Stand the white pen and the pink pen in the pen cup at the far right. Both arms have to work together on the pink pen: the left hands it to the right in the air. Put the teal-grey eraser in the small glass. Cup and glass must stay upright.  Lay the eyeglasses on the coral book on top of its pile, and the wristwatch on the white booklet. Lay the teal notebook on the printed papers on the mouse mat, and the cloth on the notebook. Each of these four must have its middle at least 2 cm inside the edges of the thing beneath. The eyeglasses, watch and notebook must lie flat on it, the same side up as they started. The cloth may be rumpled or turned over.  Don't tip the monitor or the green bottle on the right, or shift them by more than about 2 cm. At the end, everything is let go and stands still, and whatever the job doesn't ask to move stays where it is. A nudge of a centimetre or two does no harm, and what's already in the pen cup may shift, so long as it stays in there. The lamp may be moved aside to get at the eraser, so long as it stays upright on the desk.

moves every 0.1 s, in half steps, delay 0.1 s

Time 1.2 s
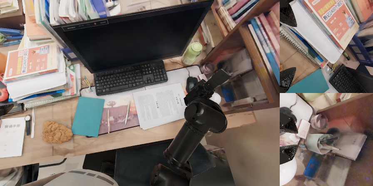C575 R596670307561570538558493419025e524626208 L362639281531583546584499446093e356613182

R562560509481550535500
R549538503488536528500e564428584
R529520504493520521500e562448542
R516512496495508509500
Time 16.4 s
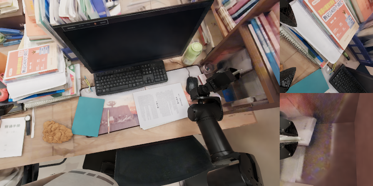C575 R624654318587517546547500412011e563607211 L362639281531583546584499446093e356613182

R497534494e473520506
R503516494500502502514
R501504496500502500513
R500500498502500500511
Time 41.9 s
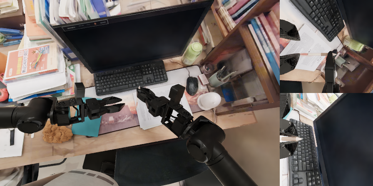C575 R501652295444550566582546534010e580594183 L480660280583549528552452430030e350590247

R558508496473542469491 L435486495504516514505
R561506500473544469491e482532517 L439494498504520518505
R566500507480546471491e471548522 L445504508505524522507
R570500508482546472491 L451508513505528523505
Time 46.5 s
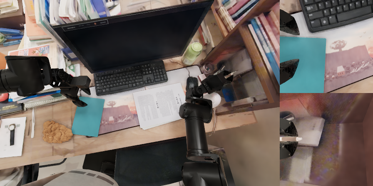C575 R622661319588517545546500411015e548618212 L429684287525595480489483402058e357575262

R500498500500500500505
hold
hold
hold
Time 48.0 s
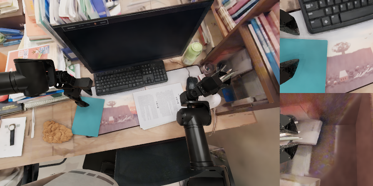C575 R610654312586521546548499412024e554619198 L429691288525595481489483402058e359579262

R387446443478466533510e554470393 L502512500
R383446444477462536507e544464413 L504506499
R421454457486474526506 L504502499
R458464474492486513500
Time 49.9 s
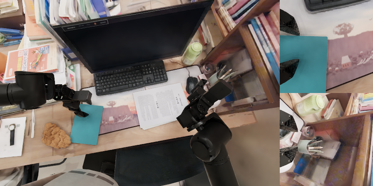C575 R582643299560553560571500429035e567610177 L428694274525595481489484402058e354580258

L490500443e480512475
L490498443e480512475
L492498445
L492498445
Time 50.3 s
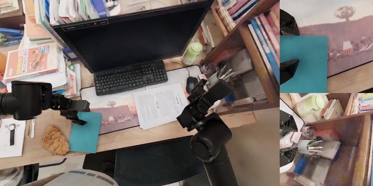C575 R582643299560553560571500429035e567610177 L426694263525595481489483402058e350581253

L492498445
L490500443
L490500445
L490498443
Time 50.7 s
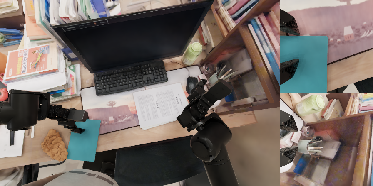C575 R582643299560553560571500429035e567610177 L425694253525595481489484402058e347582250

L492498457
L494500471e492510485
L494500489e496508488
L495498493
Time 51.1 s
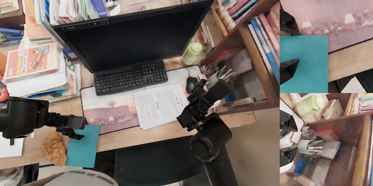C575 R582643299560553560571500429035e567610177 L424694246525595481489483402058e346583247

L495498497
L496498499
L496498499
L496498499
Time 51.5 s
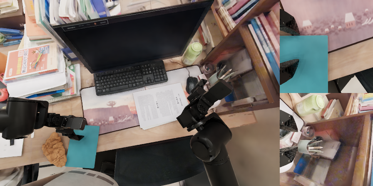C575 R582643299560553560571500429035e567610177 L424694245525595481489483402058e345583247

hold
hold
hold
hold
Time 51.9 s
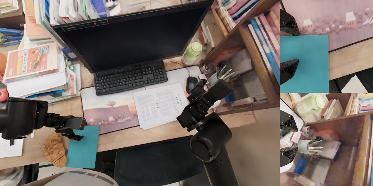C575 R582643299560553560571500429035e567610177 L424694245525595480489483402058e345583246

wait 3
L501488506
L501474510
L500460502493484491500
L496454488483464480500
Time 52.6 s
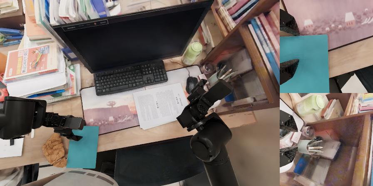C575 R582643299560553560570500429035e567610177 L424690244526594478491480402058e343581245

L484470476479452477500
L479486465476448475500
L476494457474446475493
L473496453472446476493
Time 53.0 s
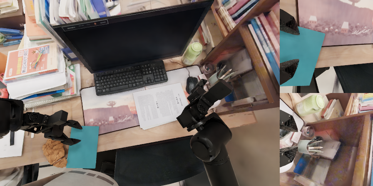C575 R582643299560553560570500429035e567610177 L424683239552582477518464409058e334572232

L473498449472448476492
L472498445472448476495
L472500441472448476494
L473502439472448474500
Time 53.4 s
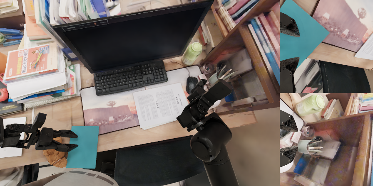C575 R582643299560553560570500429035e567610177 L421680231575565489540442429049e329565221

L475502437472448474494
L476504433474450473500
L480506428478450471494
L481510424478450471500
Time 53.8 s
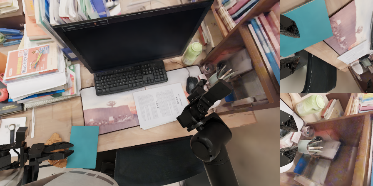C575 R582643299560553560570500429035e567610177 L418678223588546513546422458043e329571218

L484512417478452471495
L489510419481450468500e532606441
L493512418487450467495e540604414
L492514426490446469500
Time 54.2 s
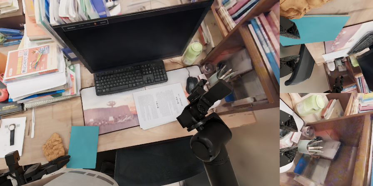C575 R582643299560553560570500429035e567610177 L414679211586527543537408485038e335590211

L496514428494446469494
L496514432496446468500
L495522436496444470495
L492528443496442472500e590536364
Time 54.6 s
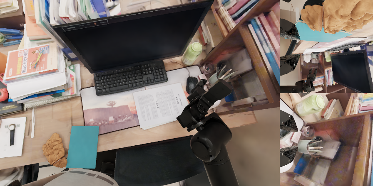C575 R582643299560553560570500429035e567610177 L411681198567511574516401500032e348606190

L499548464497452480500e599530383
L494566485499458492500
L496552503502474498500
L498532502500488502500
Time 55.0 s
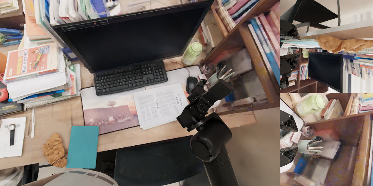C575 R582643299560553560570500429035e567610177 L411691193541504591501400504030e366613170

L496516501
L502504498
hold
hold
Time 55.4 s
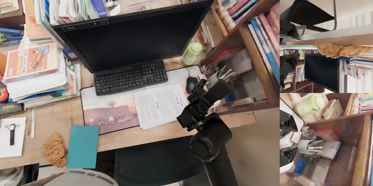C575 R582643299560553560570500429035e567610177 L411694193538504593502400504030e371615167

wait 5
L505502509
L511502521
L518500544
L525502563e484492502
L522500555e491492495
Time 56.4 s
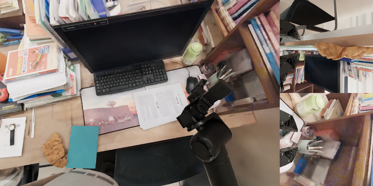C575 R582643299560553560570500429035e567610177 L414694198539505592502400504030e370615168

L502500532
L501500510498498500470
L499500504500500500471
L498500500500500502481
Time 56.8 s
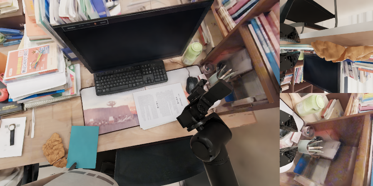C575 R582643299560553560570500429035e567610177 L417694204538504593501400504013e369614168

L498502500498500502494
L498504500498500500495
L498504498498500500495
L498504498
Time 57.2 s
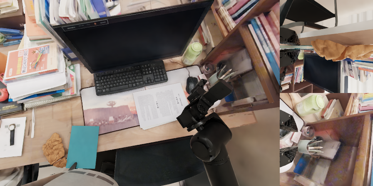C575 R582643299560553560570500429035e567610177 L417694204538503593501400503007e368614168

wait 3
L498488502
L498474502500500500495
L501440508504500497494
L506414515508502497495
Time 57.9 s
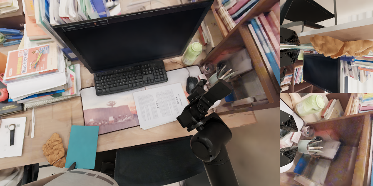C575 R582643299560553560570500429035e567610177 L416691205538505593502400504006e364611168

L525418551505514495495e435452509
L542438585501526496495e430460536
L544454611504528499495
L555464616504532499495
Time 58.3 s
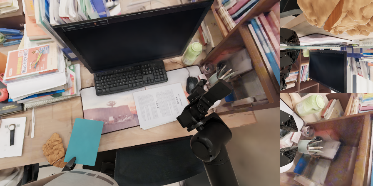C575 R582643299560553560570500429035e567610177 L422680216549507587503400506006e352603173

L569466620506534497495
L576466612503536495495
L587470603503538495495
L595472598506538497495
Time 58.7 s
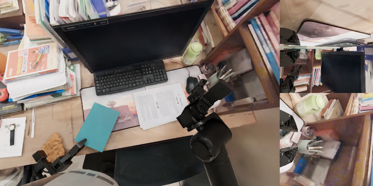C575 R582643299560553560570500429035e567610177 L435678237569510572506400507006e343602190

L603476588506538499495e506518558
L610478581506538499495e517526552
L612478581506534497495
L614480581506536497495
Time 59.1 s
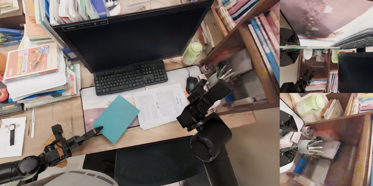C575 R582643299560553560570500429035e567610177 L456678252586513550511401507006e345606204

L618482574506536497495
L618482576506536499495
L619482570504536497495
L618482574506536497495e604544590
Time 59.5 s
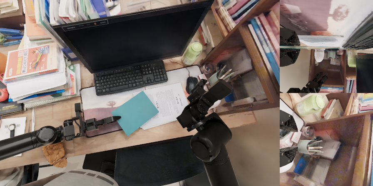C575 R582643299560553560570500429035e567610177 L479679265596515525514401505006e357614220

L617488572504536499495e623534596
L616484579504534497495
L583500561504522497495
L552518537504512497495
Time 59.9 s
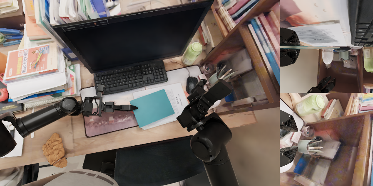C575 R582643299560553560570500429035e567610177 L500679277599515501515401501006e379620238

L521526507502508500495
L510510503
L506500501503502506514
L506498501502502514508
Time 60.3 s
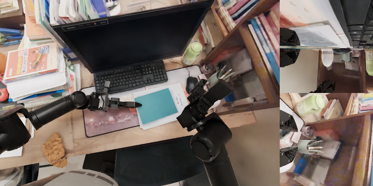C575 R582643299560553560570500429035e567610177 L504684280598517497517401500007e389619244

L508492501501502522516
L510496497502502532511
L511492494503502534514
L514494496503502536509e499506490
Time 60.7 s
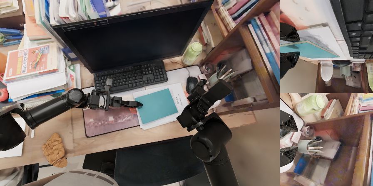C575 R582643299560553560570500429035e567610177 L505687280592539497539408500023e386619244

L506494497504502532509e503508490
L496494499502500528506
L474492500502500516500
L456492502503500506500
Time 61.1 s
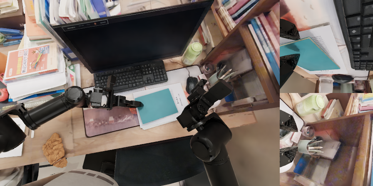C575 R582643299560553560570500429035e567610177 L503688280579561497561420498033e385619243

L458498504
L478492499
L494492497
L502494498
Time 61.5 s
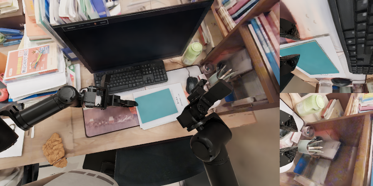C575 R582643299560553560570500429035e567610177 L496688280578563498563422499034e380618242

L506494497
L506494497
L506494497
L506494497
L504496497
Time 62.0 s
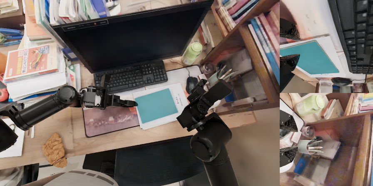C575 R582643299560553560570500429035e567610177 L496688280578563498563422498034e379618242

L504496497
hold
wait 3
L486480500
L471462498
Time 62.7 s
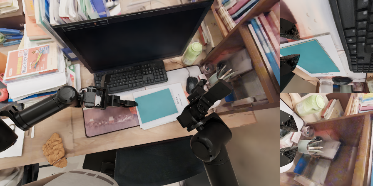C575 R582643299560553560570500429035e567610177 L496686280578562498562422498034e378617242

L432438491506510501500
L404420477512522502500
L395444468527538502508
L403472455535552501508
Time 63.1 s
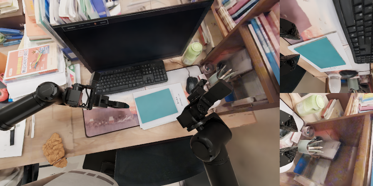C575 R582643299560553560570500429035e567610177 L482674275578562492561422485034e365611242

L406486453535556501511e454458506
L412490452535556501507e460462500
L417492453535556501509
L416494445535558501507
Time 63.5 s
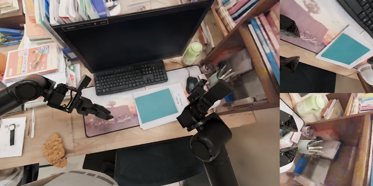C575 R582643299560553560570500429035e567610177 L463672263571566476545431443046e355601242

L416490447535556501509
L413492444535556501507
L415492441535558501509
L415494439535558503507
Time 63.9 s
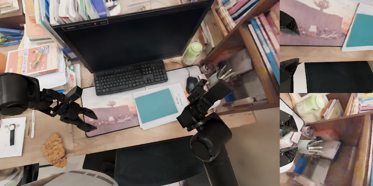C575 R582643299560553560570500429035e567610177 L445671252558574467515451414055e344590239

L415494439533558501509
L414494435531558502507
L412496436533558501509
L414494433531558502506
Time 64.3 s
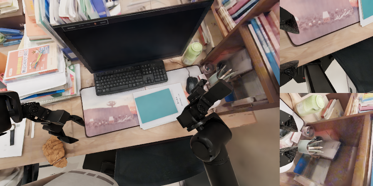C575 R582643299560553560570500429035e567610177 L428670241542584467474476406065e335575232

L407498426529556502509
L407500426529556502507
L399514427521544503507
L399522429516534502505
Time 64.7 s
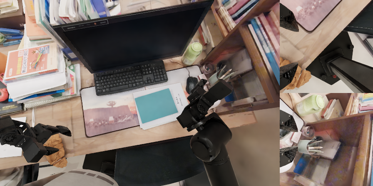C575 R582643299560553560570500429035e567610177 L410670229529592474437498422074e329557222

L397536444507516505500e505428495
L404544449497502505500e507456509
L429536472
L453522480
